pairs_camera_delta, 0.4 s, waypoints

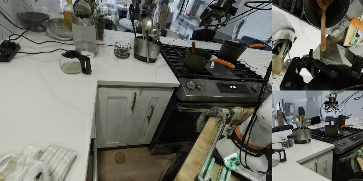R 411 -357 769, -49 82 30, 63 57 -53, 84. Camera 444, 16 -76 -63

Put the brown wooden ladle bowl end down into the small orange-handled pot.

position x=+1 y=-3 z=+0 rotation rx=+0.3 ry=+0.3 rz=-0.2 grip=-1
